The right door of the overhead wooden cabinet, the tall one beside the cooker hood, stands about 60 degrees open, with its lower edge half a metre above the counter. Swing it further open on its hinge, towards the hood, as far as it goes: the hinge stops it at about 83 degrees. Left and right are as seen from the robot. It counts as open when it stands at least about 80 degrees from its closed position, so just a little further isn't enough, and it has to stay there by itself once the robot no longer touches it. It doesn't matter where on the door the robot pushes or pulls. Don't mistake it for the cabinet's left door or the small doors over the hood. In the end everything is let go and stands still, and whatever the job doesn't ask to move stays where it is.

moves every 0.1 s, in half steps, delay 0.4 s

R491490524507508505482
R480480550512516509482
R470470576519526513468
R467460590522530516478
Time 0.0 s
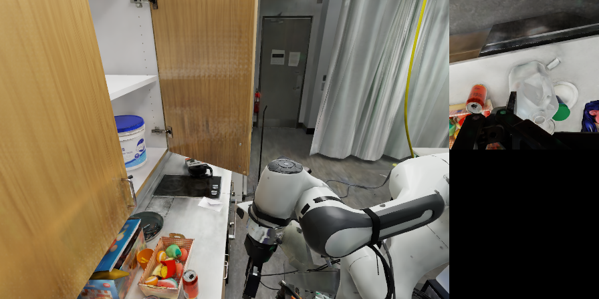C525 R513642343481598493475488404088e645579350

R470458583520528516486
R471454581522528515479
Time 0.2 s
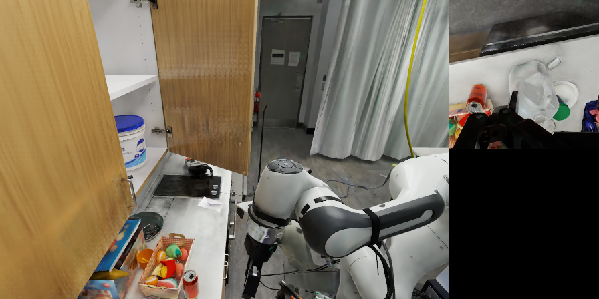C525 R512642344481598494474489404080e645579350

R470454583522530515483
R471456579522528515486
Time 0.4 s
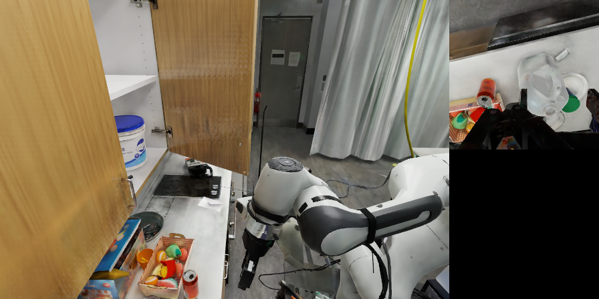C525 R510641349478597498468491406062e645579348

R470456583522530515479
R470454587524530517482
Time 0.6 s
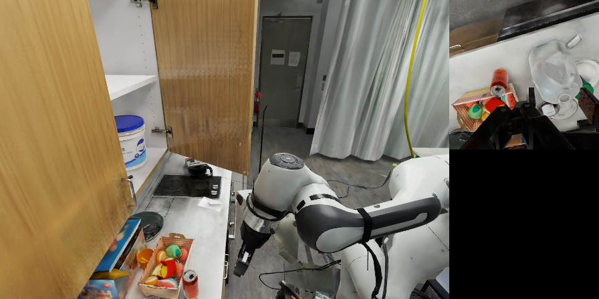C525 R508639355474596504462494408050e645579346

R472456583522528515482
R471456585522530515472
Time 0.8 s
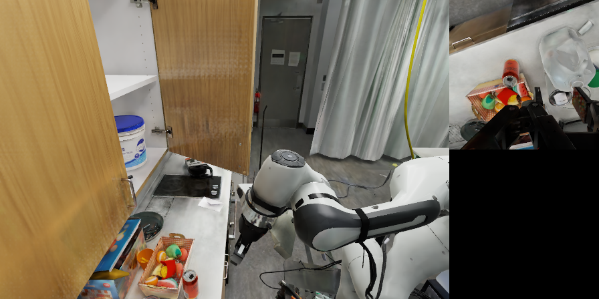C525 R506636361471595511456497410037e645579344

R470454587522530515482
R471456581520528514483
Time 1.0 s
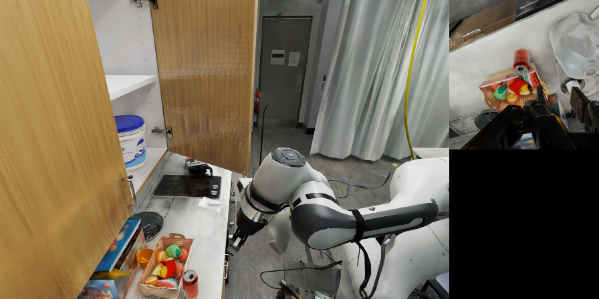C525 R504634367469593518450500413031e644579341

R469458585520528514492
R470458589520530514500
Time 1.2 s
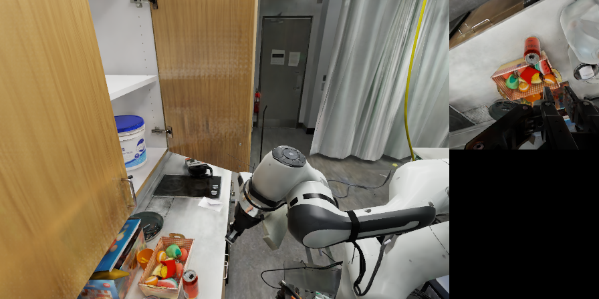C525 R502631373467591525444502417018e643579339

R472460583520528514500
R472460588520530514500
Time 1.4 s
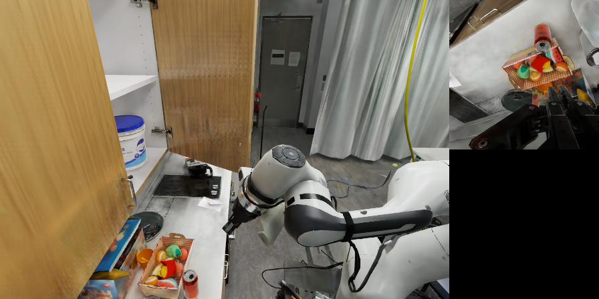C525 R500629380465588532438504421004e641579336

R472458590522530515500
R475460585520528514500
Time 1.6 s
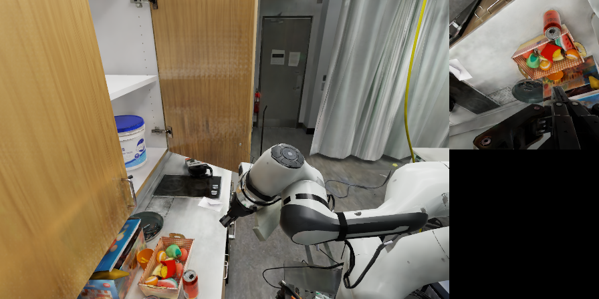C525 R499626386464585538433505426000e639579334

R477460587520528514500
R480460591520530514500
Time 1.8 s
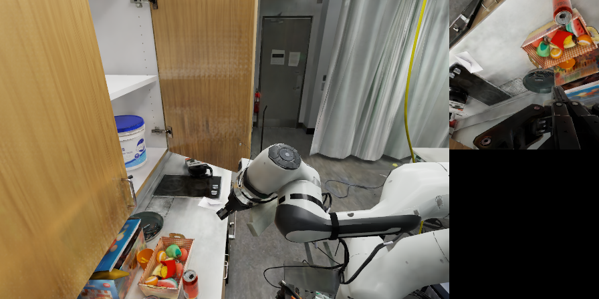C525 R498624392464582545428506431000e637579331

R481462587520528514500
R486462591520528514500
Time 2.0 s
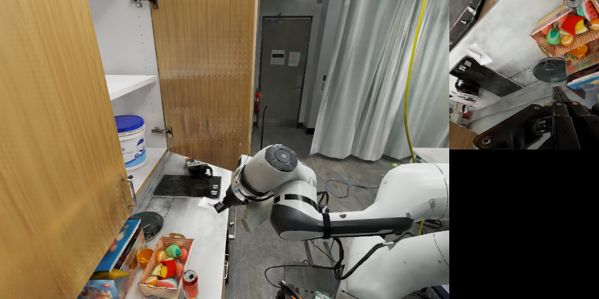C525 R496622398465578551423506437000e634578329

R489462594520528514500
R491464588520526514500
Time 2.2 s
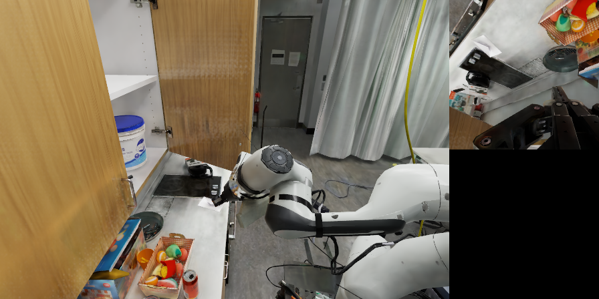C525 R495620405466574557418506443000e630578327

R498466589520526514500
R503468591519526513500
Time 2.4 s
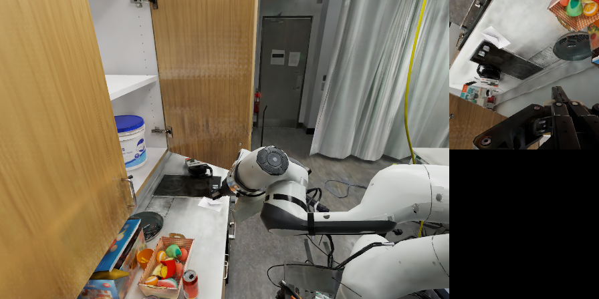C525 R495618411467570563414506449000e627578325

R509468593519526513500
R516470595517522512500
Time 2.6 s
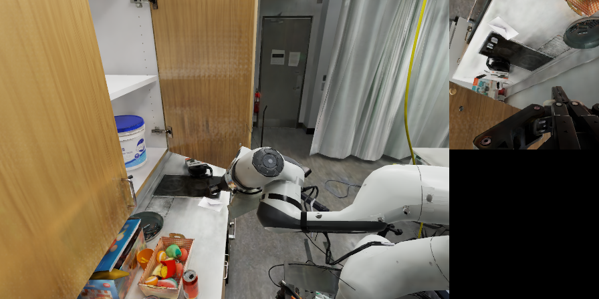C525 R495616418470566569411505455000e623577324

R523472596516520510500
R523476583514516509500
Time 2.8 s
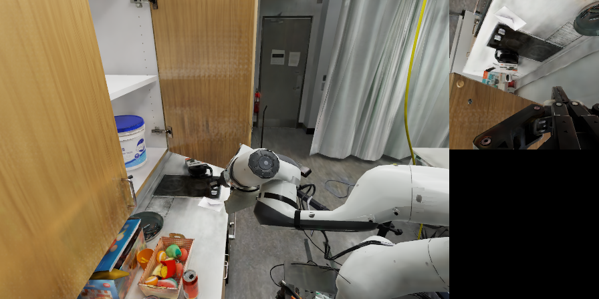C525 R495614424472562574408504462000e619577322

R531480579511512506500
R538484576509510505500
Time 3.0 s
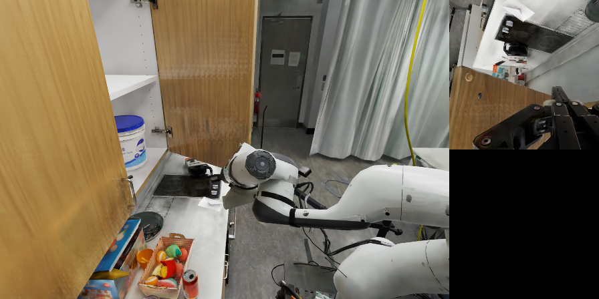C525 R497613431475558578405503468000e616577321

R531488556508506503500
R536492558506502502500
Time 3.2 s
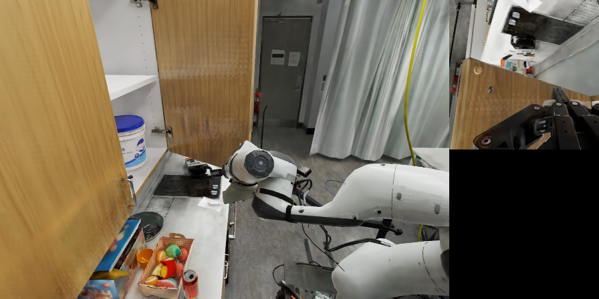C525 R500611438478554581404501473000e613577321

R542496560
R549498571
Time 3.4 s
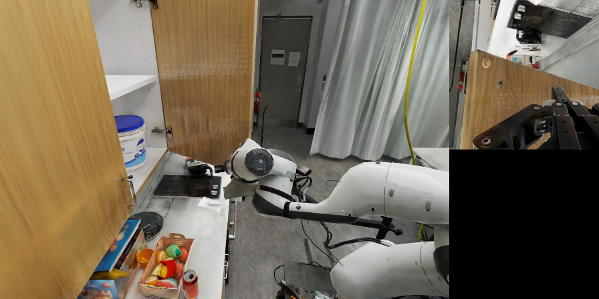C525 R502610444480552583403500476000e611577321

R555498577
R551498582
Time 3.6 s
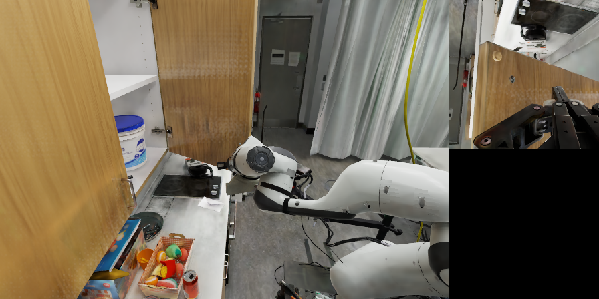C525 R505610448481551584403500478000e610576321

R554498590
R555498595
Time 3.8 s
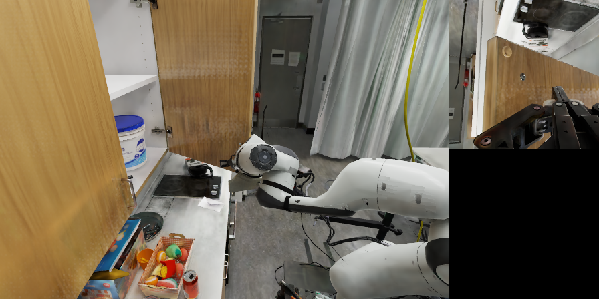C525 R508609452481551584402499478000e610576322

R550498595
R546498596
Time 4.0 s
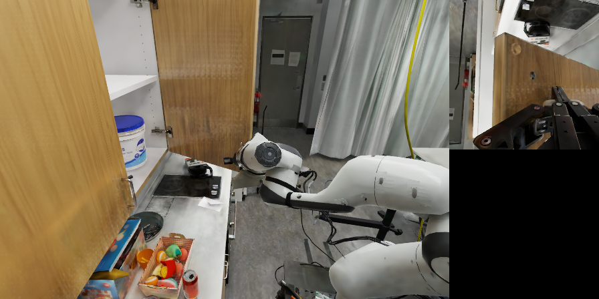C525 R511609457480550584403498478000e609575323

R539494597
R528490591
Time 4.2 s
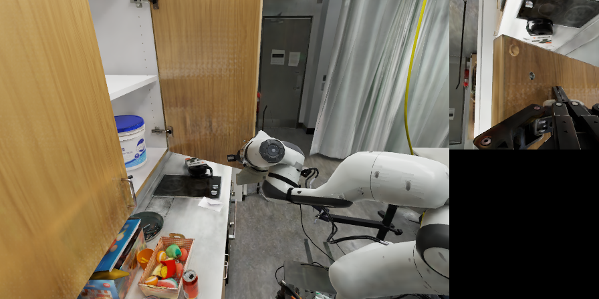C525 R515610463480550584402498478000e609574326

R520488584
R513488571
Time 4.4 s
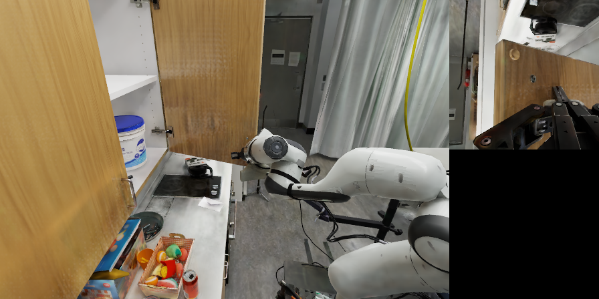C525 R519610469480550584402498478000e607573328

R507486558
R503486544
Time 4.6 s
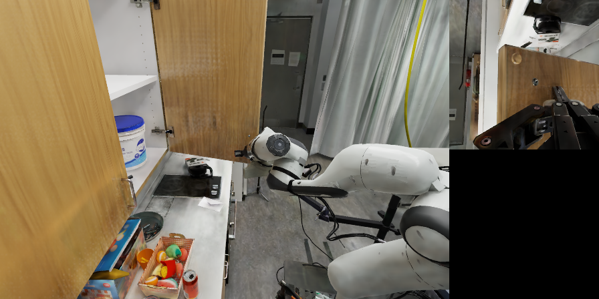C525 R522611475480550584402498478000e606572331

R500486534
R499486525
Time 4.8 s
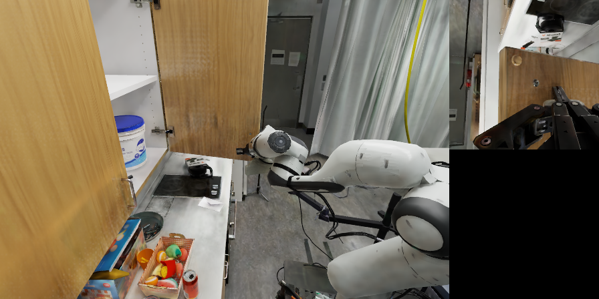C525 R524611480481551584402498479000e605571335

R499484519
R497482508
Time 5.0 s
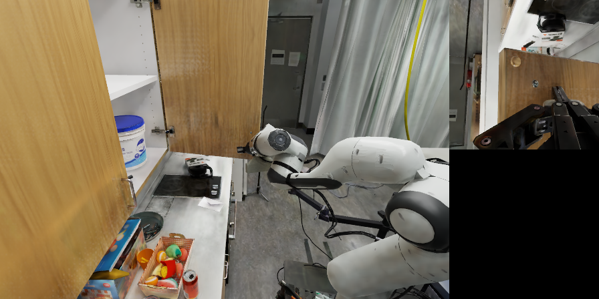C525 R525611483481551584402498479000e604570337

R495480496
R496460469
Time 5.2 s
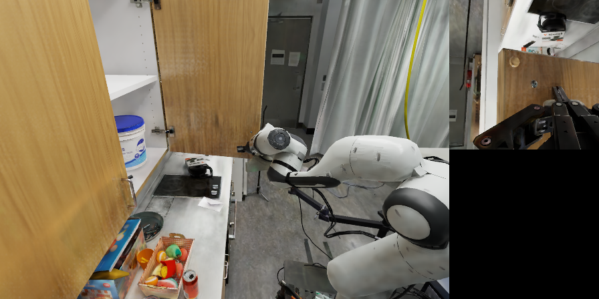C525 R525611485481551584402498479000e604570338

R498440442
R509408416501500498540
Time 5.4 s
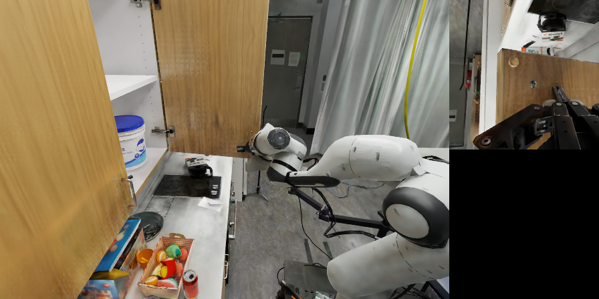C525 R525611485480551584402498478000e604570339

R521384401499502497540
R529384404499504497540
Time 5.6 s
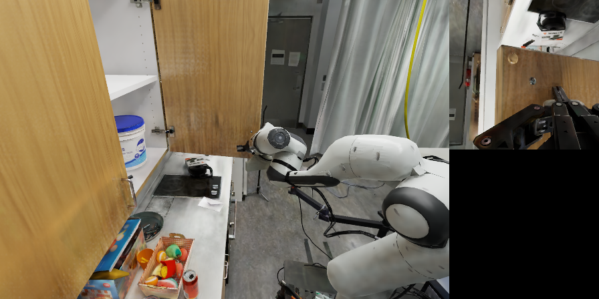C525 R525610485480550584403499478000e604570338

R530394413499502497540
R524436441496502499540
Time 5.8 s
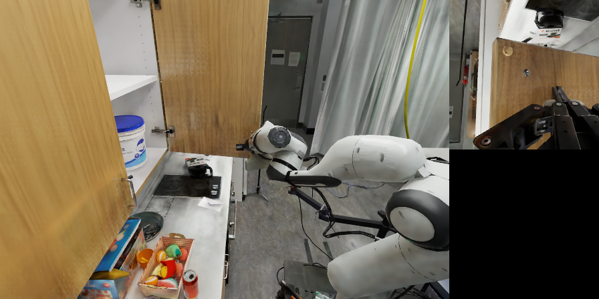C525 R523606482479550584403499477002e606571336

R517472466494502498540
R512496485494500498540
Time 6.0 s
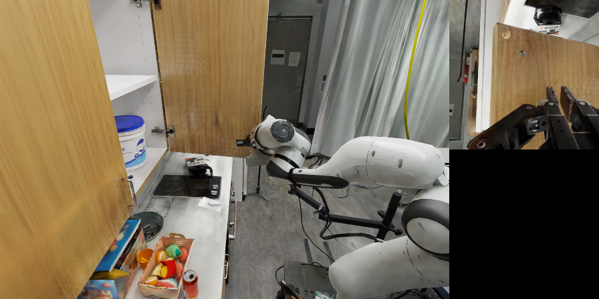C525 R524597476479549585403499477017e610572332

R506506494494500498539
R504508495494500498530
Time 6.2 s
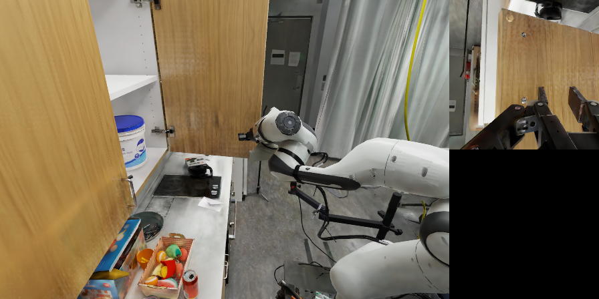C525 R526589470480548586403499477035e614574327

R502508494494500498521
R502506494494500498512
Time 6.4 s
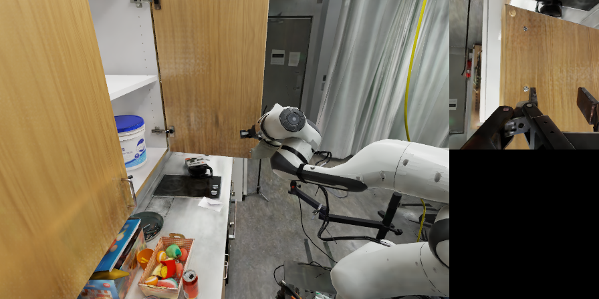C525 R527586467480547586402499478053e616575325

R501502496
hold
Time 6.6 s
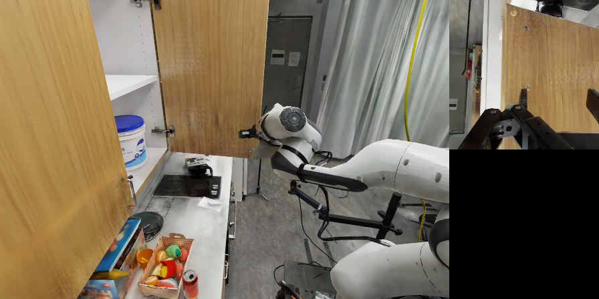C525 R527586467480548586402499478071e616575325

R500496500
R500496500
